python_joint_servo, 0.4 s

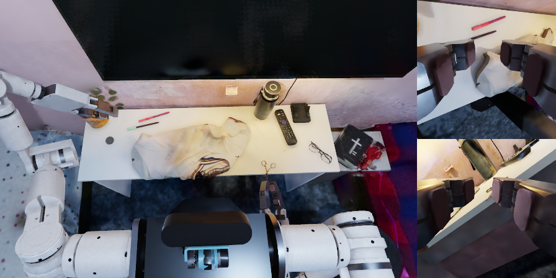R joints -99 67 -24 -77 86 -117 -19, 252 -295 30, 100 3 0, 2 -77 -64, 39. L joints -144 -67 90 -97 -68 130 -35, 537 401 210, 12 -50 -86, -12 -86 49, 51. Camera 41 -1 1181, 36 -2 -93, -3 -100 0
right.servo_j([-1.734, 1.170, -0.418, -1.337, 1.508, -2.048, -0.327])
right.gripper.move(0.039)
left.servo_j([-2.506, -1.171, 1.576, -1.692, -1.193, 2.275, -0.605])
left.gripper.move(0.051)

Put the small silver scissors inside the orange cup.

right.servo_j([-1.759, 1.236, -0.374, -1.232, 1.539, -2.065, 0.212])
right.gripper.move(0.036)
left.servo_j([-2.344, -1.174, 1.400, -1.793, -1.322, 2.210, -0.189])
left.gripper.move(0.057)
